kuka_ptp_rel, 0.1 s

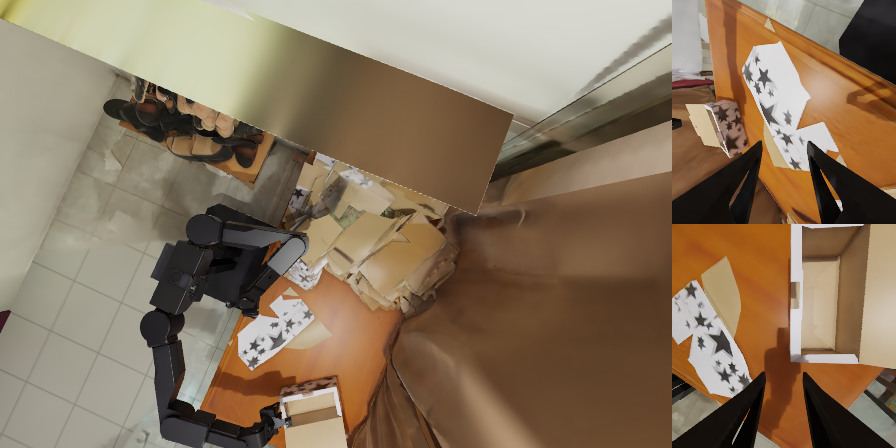R joints -95 55 99 -61 -98 29 72, 549 -403 220, 20 21 -96, 57 -82 -7, 41. L joints 85 -14 -101 124 30 -26 -55, 275 -84 154, 28 -55 -79, -37 69 -62, 51. Camera 500 344 1629, -3 7 -100, 92 39 0

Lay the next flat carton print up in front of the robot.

END
